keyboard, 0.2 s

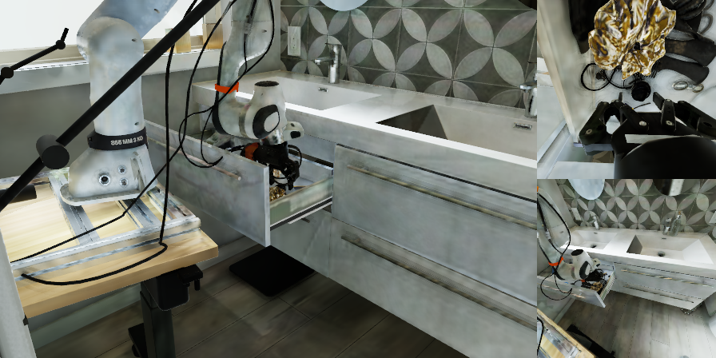R 37 559 1279, 14 98 16, -81 1 59, 70. Camera 330, 0 39 92, 100 1 0

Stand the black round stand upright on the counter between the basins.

> a2 f2 s1 q6
